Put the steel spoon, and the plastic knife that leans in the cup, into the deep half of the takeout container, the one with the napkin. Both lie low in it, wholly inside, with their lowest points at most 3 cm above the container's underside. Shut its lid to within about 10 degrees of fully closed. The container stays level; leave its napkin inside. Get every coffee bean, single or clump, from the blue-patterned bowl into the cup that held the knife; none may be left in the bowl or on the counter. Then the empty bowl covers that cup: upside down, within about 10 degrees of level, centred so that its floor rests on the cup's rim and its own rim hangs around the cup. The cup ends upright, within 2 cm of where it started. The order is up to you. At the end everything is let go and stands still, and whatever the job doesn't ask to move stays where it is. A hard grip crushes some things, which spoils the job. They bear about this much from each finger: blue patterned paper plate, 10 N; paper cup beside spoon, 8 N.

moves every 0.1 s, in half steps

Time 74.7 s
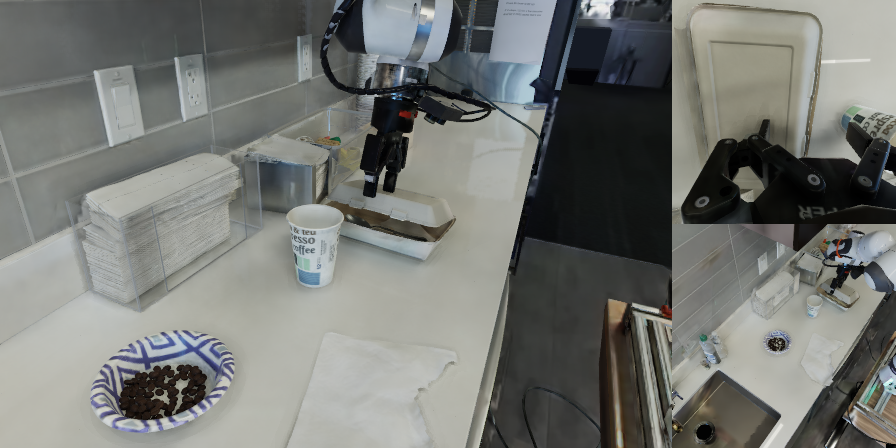C527 R521583436488597478454475415087e557456352

R506506503
R505500507
R505496507
R503496507
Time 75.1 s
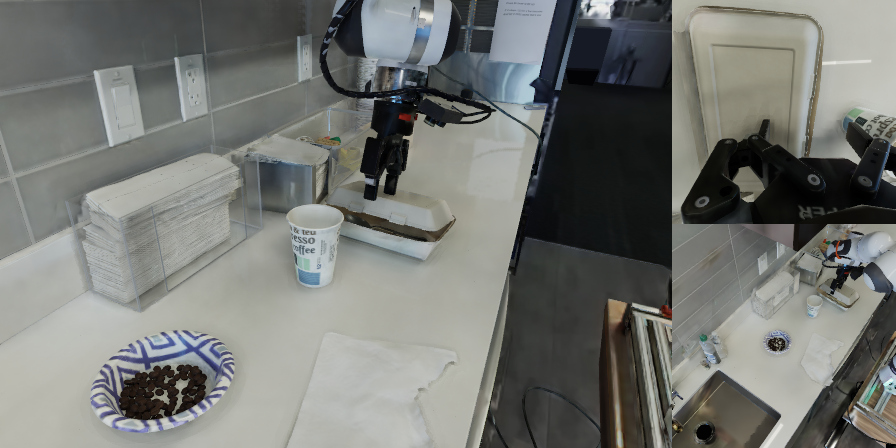C527 R522584436489597479453476415087e556456352

R503496505
R501496504
R500496502
hold
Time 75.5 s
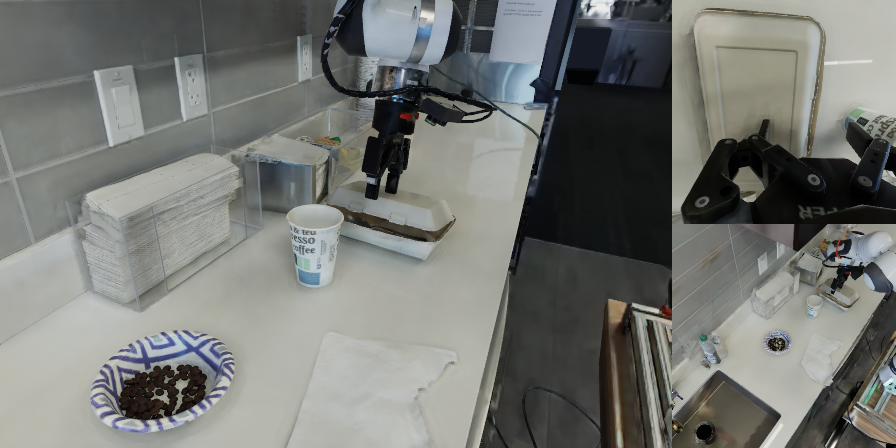C527 R522583437489597479453476415087e556456352

hold
hold
hold
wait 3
R493452482
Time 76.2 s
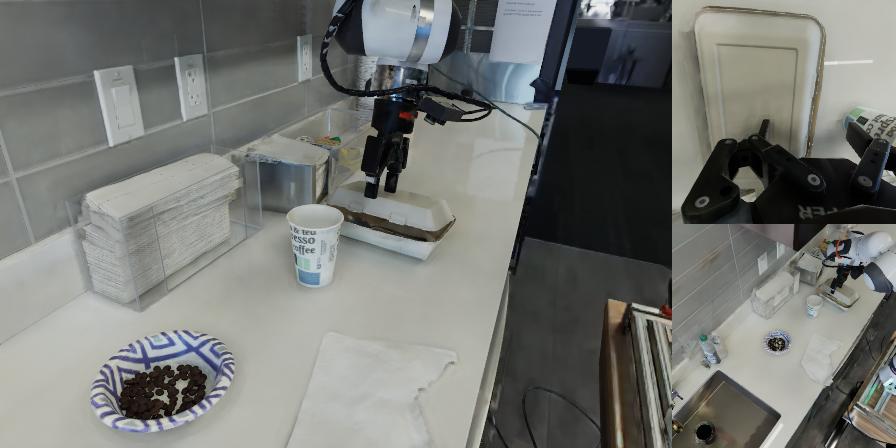C527 R522583437489597479453477415087e557456352

R484404466498502502500
R458396421488512512460
R437404376479522522460
R428436337472532531460
